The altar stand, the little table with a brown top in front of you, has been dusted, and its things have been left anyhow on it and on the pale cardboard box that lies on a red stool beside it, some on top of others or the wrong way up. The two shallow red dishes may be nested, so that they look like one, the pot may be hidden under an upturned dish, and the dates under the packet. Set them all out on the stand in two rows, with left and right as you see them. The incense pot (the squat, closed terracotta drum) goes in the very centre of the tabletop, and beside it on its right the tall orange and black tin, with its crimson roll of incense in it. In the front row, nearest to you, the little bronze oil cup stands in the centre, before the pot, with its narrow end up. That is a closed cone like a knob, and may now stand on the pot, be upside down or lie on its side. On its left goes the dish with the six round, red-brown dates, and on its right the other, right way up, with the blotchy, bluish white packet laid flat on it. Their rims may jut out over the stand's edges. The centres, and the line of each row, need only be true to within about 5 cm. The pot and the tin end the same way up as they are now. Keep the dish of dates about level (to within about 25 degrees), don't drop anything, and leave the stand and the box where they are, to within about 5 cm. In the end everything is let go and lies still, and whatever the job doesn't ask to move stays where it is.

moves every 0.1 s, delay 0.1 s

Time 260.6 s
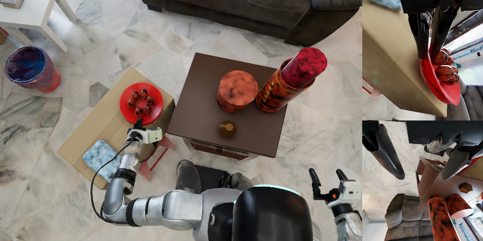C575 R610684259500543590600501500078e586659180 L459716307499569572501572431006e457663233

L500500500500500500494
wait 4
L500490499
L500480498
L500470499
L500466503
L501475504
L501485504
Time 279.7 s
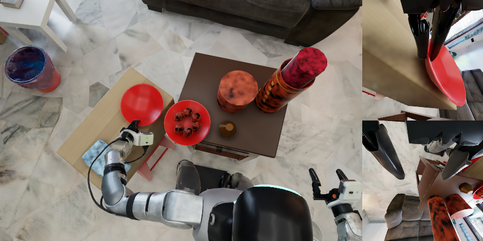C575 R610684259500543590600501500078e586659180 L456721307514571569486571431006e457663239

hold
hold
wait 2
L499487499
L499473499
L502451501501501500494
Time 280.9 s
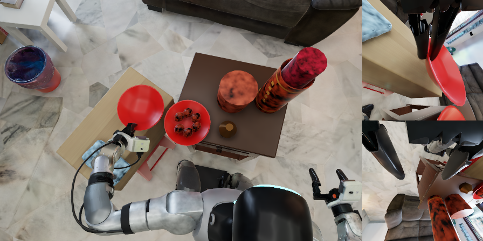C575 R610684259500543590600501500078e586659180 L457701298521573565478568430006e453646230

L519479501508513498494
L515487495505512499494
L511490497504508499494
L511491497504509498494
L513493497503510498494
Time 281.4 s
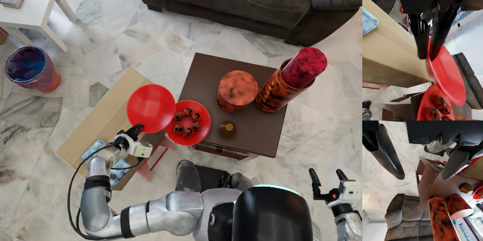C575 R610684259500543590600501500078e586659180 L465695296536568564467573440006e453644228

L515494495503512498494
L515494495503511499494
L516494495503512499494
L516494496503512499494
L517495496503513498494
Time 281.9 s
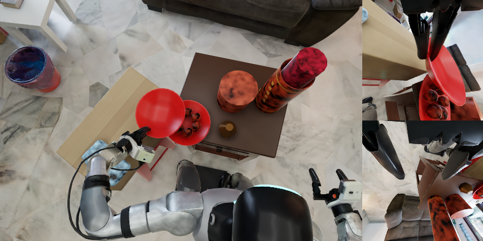C575 R610684259500543590600501500078e586659180 L471694293546567558459574447006e453644229

L516497495502512498494
L516498495501511498494
L517498495501511499494
L517498495502511498494
L517498495502511498494
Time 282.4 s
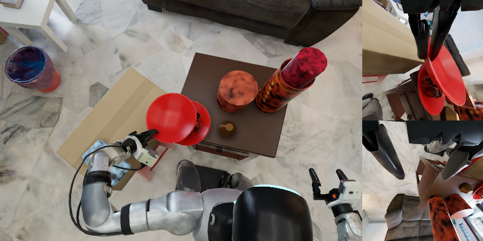C575 R610684259500543590600501500078e586659180 L478693291557565550452576456006e452644231

L514498496502509498494
L514498497501508499494
L516497497501508499494
L518497497501509498494
L519497496501509498494
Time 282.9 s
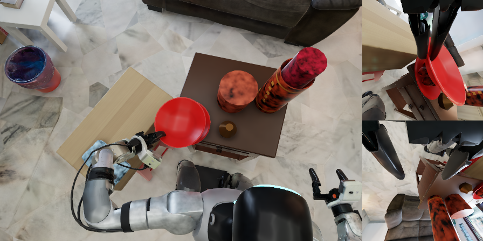C575 R610684259500543590600501500078e586659180 L485694289564565542446576464006e452644233

L519498496501509498494
L515498497501507499494
L514497498501506499494
L515497498501506499494
L518497499501507499494
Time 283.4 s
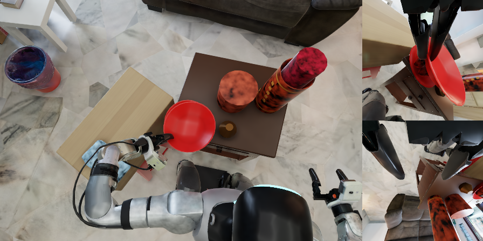C575 R610684259500543590600501500078e586659180 L492694287569564534443577470006e453645235

L519497499501507498494
L518498498501506498494
L518498497501506498494
L519498497501506498494
L519498498500506499494
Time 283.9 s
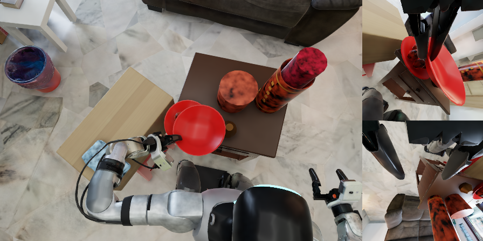C575 R610684259500543590600501500078e586659180 L498693286572563528441577477006e453645238

L518498498500505499494
L518498498500504499494
L519498498500504498494
L520497499500504498494
L520498498499504498494
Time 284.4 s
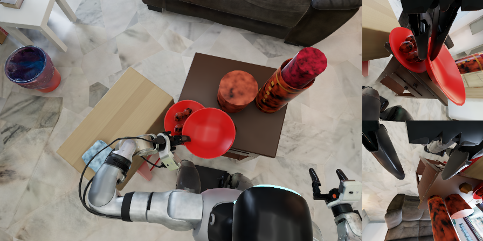C575 R610684259500543590600501500078e586659180 L507693285574564522439577483006e453646241

L519498497499504498494
L519498497499503498494
L519498497499503498494
L519498498
L519498498500502499494
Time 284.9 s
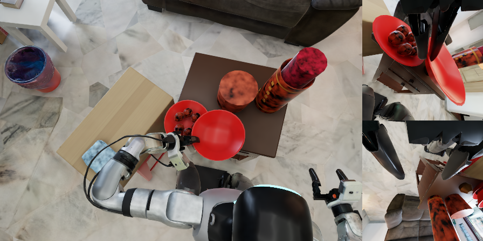C575 R610684259500543590600501500078e586659180 L514694284575564517438577485006e454650244

L519497498
L520496498
L520497498500501498494
L520497498500502498494
L519497498
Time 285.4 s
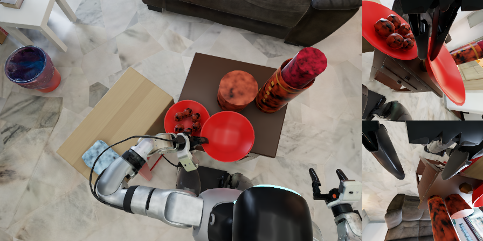C575 R610684259500543590600501500078e586659180 L521694283575564516437577487006e456654246

L519497497
L520497497499500499494
L520496498
L520496498
L519497498
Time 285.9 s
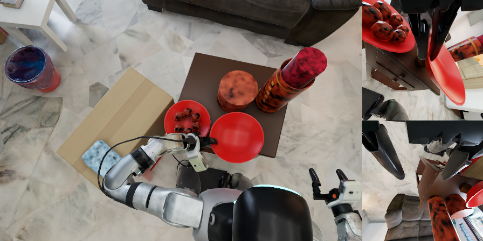C575 R610684259500543590600501500078e586659180 L529694283575565515437576486006e459660250

L520497498500500500494
L519497498
L519497498
L518498498
L519497498501499500494
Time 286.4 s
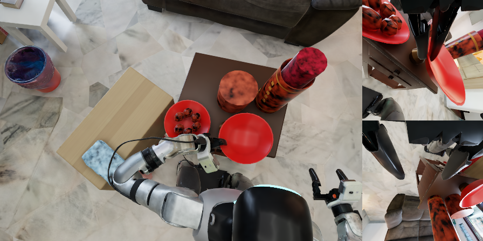C575 R610684259500543590600501500078e586659180 L536693282574565515436576485006e462665253

L519497498
L519496498501498500494
L519497499
L519496498501499500494
L519497499501499500494
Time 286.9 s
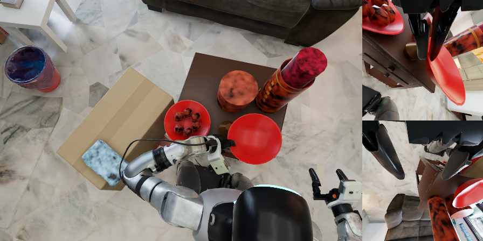C575 R610684259500543590600501500078e586659180 L543694281573566516436575483006e468671256

L519496498
L519498499501499500494
L519499499502498500494
L519501499
L518501500502498500494
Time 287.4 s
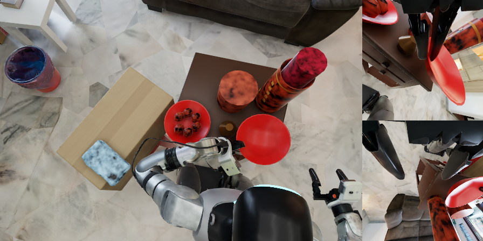C575 R610684259500543590600501500078e586659180 L551694280572568518435574481006e476675259

L518501500
L519501500501499500494
L517501500
L513504501502499500494
L509506501
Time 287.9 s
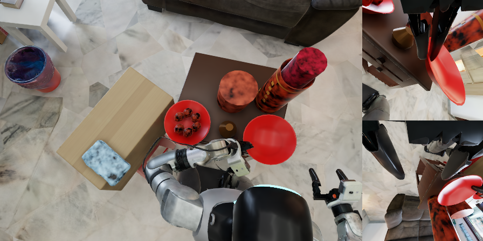C575 R610684259500543590600501500078e586659180 L557697280569569520434572479006e482679260

L508507502502500500494
L508507501
L509506500
L508504500
L508503499
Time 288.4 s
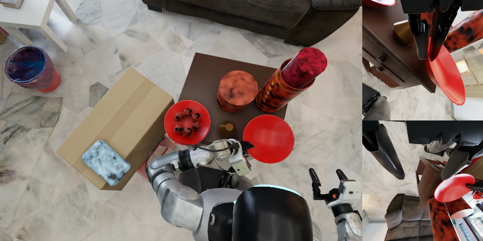C575 R610684259500543590600501500078e586659180 L558702281567571521433570477006e484680259

L507500499
L506500499501502499494
L506500499
L506500499
L506499500502502497494
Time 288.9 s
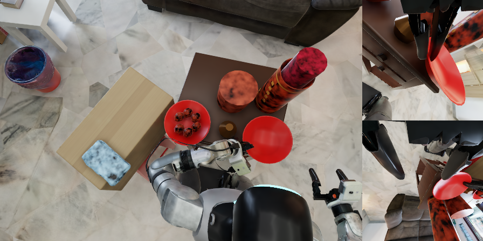C575 R610684259500543590600501500078e586659180 L558705282566572520432569477006e485680259

L506499500502501497494
L506499499502501498494
L506499500
L506498500502502498494
L506498500502502498494
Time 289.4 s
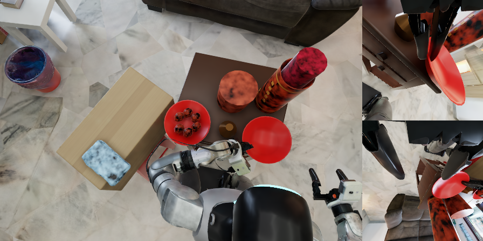C575 R610684259500543590600501500078e586659180 L558708282566572521432569477006e485680259

L506498499502502498494
L506498499502502498494
L506498499501502497494
L506498499501502497494
L506498499501502498494
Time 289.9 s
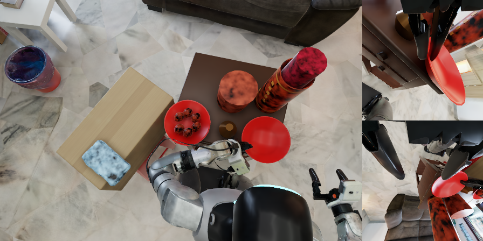C575 R610684259500543590600501500078e586659180 L558709282566572521431569477006e485680259

L506498499
L506496498502502498494
L507494499502502497494
L507493499502502497494
L506494499501502497494
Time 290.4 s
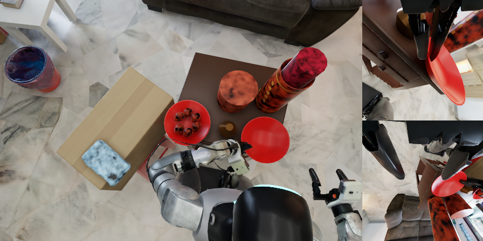C575 R610684259500543590600501500078e586659180 L558710282565573521431568477006e485680258

L506494499501501497494
L505495499
L503496500
L502497500
L501498500
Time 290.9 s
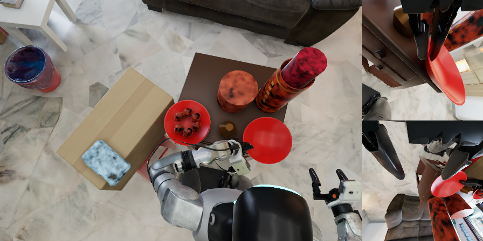C575 R610684259500543590600501500078e586659180 L560709282567571520432570479006e485681259

hold
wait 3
L500502500
L500503500
L500505500
L499506500
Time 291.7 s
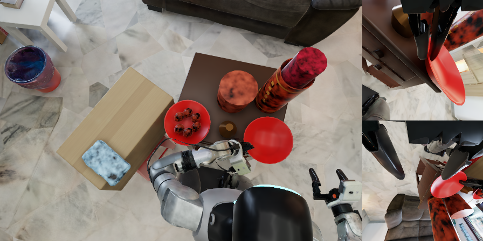C575 R610684259500543590600501500078e586659180 L560709282568570521433571479006e485681259

L499507499
L499507499
L499507499
L499506499
L499506499
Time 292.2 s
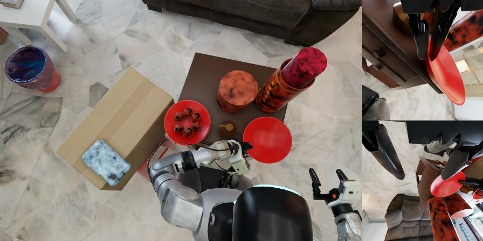C575 R610684259500543590600501500078e586659180 L560711282568571521433571479006e485681258

L499507499
L499507499
L499508498
L500500500500500500494
L500500500
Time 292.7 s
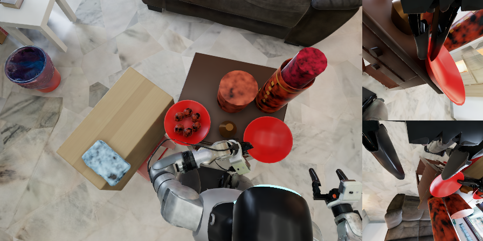C575 R610684259500543590600501500078e586659180 L561711283569569522434572479006e486681258

hold
hold
hold
L499501501500500500520
L499501501500500500520
L499501500500500500515
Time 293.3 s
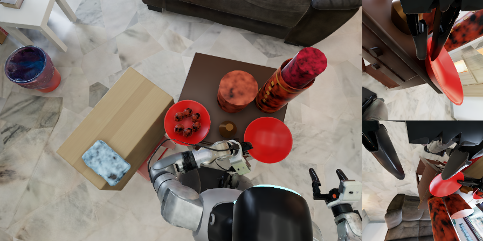C575 R610684259500543590600501500078e586659180 L561711283569569521434572480023e486681258

hold
hold
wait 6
L493490498
L485480496
L483479495500500498539
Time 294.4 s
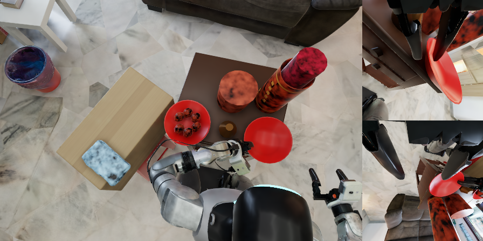C575 R610684259500543590600501500078e586659180 L559709282569569522434572480025e484681257

L485484496499499496539
L486490498499499496525
L486490499500499496506
L487491498500500496500
L487491498500500496500
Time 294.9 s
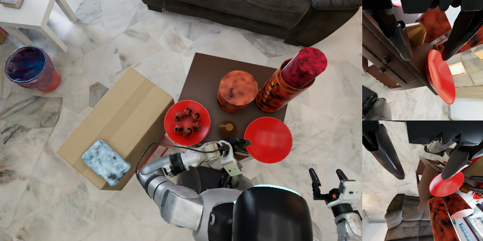C575 R610684259500543590600501500078e586659180 L552705281571567523437574478063e477678255

L489492498500500496500
L488492498500499496500
L487493498499499496500
L485493498499498497500
L485493498500498496500
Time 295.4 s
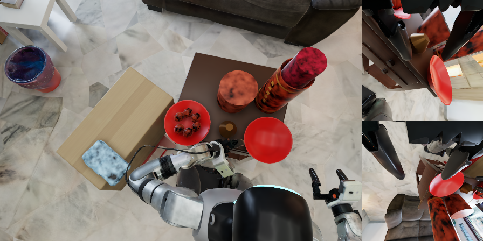C575 R610684259500543590600501500078e586659180 L546702281573564524441577477063e470675251

L485493498500498496500
L485494499500498496500
L486493499500498496500
L487494499500499496500
L487495498500498497500
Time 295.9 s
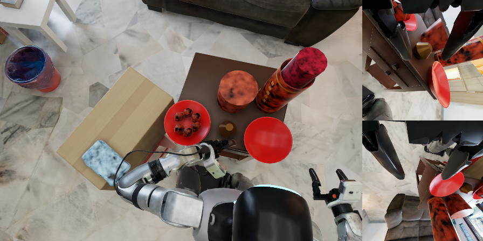C575 R610684259500543590600501500078e586659180 L539700280575560527446580475063e464670246

L486496497500497497500
L485497497500495497500
L484497498501495497500
L484496498501495497500
L484496499502495498500
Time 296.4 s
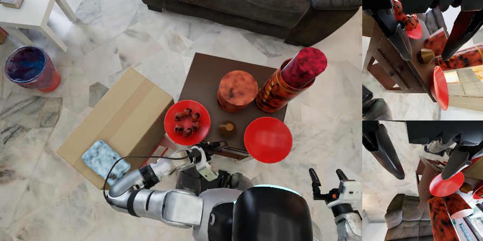C575 R610684259500543590600501500078e586659180 L532700279576557532450582472063e459665241

L484496499502495498500
L486497499501496498500
L485498499501495499500
L485499499501494499500
L483499498501494499500
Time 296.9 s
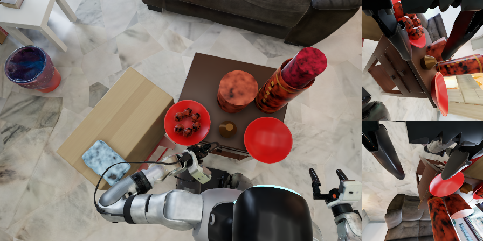C575 R610684259500543590600501500078e586659180 L525699278575555538455584469063e455658235

L483499499502494498500
L483499498502494499500e497489484
L483500498502493499500e498491484
L484500499502494499500
L484500498502494499500
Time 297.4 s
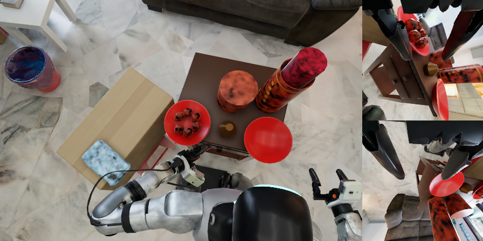C575 R610684259500543590600501500078e586659180 L518698276572552547460585466063e454653229

L482501498502494500500
L481502497501493500500
L482502497501493500500
L482502497501493500500
L482502497501493500500
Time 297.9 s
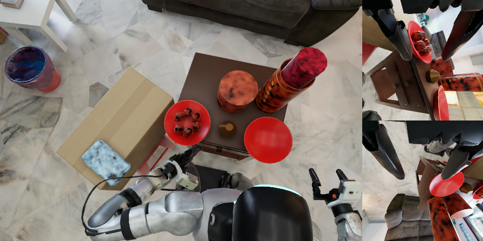C575 R610684259500543590600501500078e586659180 L510699275567549555466587464063e454648224

L484502497501494500500
L484502497501494500500
L483503495501494500500
L482504494501493500500e504496485
L482504494500493500500e504496485
